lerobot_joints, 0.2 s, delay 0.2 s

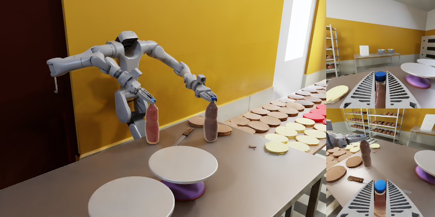R joints -136 -75 60 -149 102 -48 -17, 433 -151 268, 66 45 -60, 57 -82 0, 29. L joints 83 59 22 -124 -55 7 16, 650 134 269, 91 -40 -8, -40 -92 0, 28. Camera 1669 -1187 812, -70 63 -34, 67 74 0
{"right_j1.pos": -135.8, "right_j2.pos": -74.8, "right_j3.pos": 60.2, "right_j4.pos": -148.9, "right_j5.pos": 101.9, "right_j6.pos": -47.7, "right_j7.pos": -17.3, "right_grip.pos": 24, "left_j1.pos": 82.5, "left_j2.pos": 58.8, "left_j3.pos": 21.5, "left_j4.pos": -123.7, "left_j5.pos": -55.1, "left_j6.pos": 7.1, "left_j7.pos": 15.9, "left_grip.pos": 23}

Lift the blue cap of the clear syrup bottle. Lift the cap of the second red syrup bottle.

{"right_j1.pos": -133.7, "right_j2.pos": -77.2, "right_j3.pos": 67.4, "right_j4.pos": -147.1, "right_j5.pos": 112.9, "right_j6.pos": -52.0, "right_j7.pos": -20.6, "right_grip.pos": 0, "left_j1.pos": 81.2, "left_j2.pos": 61.2, "left_j3.pos": 17.5, "left_j4.pos": -128.1, "left_j5.pos": -60.5, "left_j6.pos": 11.8, "left_j7.pos": 18.1, "left_grip.pos": 0}
